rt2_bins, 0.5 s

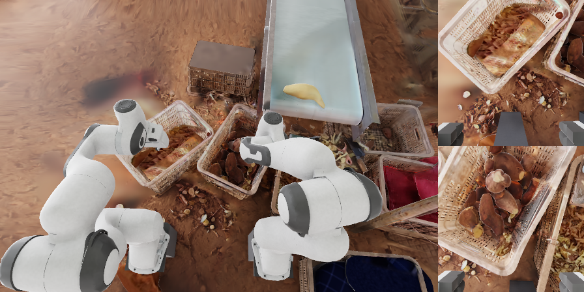R 386 -219 521, 1 0 -100, 2 -100 0, 78. L 323 284 633, -3 1 -100, 0 -100 -1, 78. Camera -124 -35 1535, 46 1 -89, 4 -100 1

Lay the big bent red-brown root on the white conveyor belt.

0 146 148 89 128 127 130 0 128 128 128 128 128 128 0
